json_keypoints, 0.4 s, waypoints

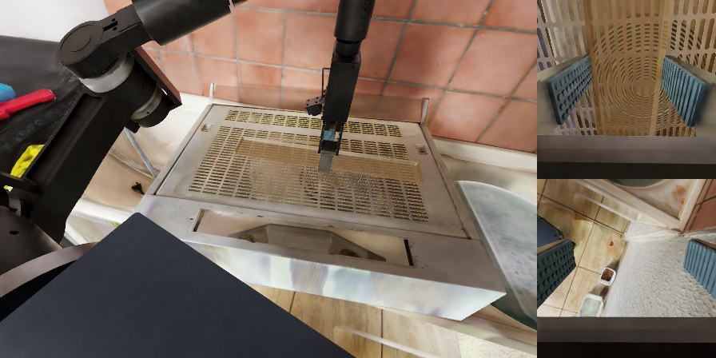R 355 -499 259, 30 -1 -95, 60 -77 20, 84. L 500 144 179, -1 -2 -100, 94 33 -1, 57. Base. Head 32 47. Camera 100 31 528, 58 37 -72, 54 -84 0
{"right": {"points": [318.2, -498.2, 373.0, 323.4, -458.4, 248.4, 386.1, -539.3, 268.9]}, "left": {"points": [500.9, 146.4, 299.1, 536.5, 157.0, 178.7, 463.6, 131.8, 179.6]}, "base": [0.0, 0.0, 0.000], "head": [0.565, 0.813]}

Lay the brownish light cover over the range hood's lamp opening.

{"right": {"points": [318.2, -498.4, 373.0, 323.4, -458.5, 248.5, 386.1, -539.4, 268.9]}, "left": {"points": [377.8, 115.1, 309.3, 411.7, 124.2, 188.9, 344.0, 98.9, 189.7]}}
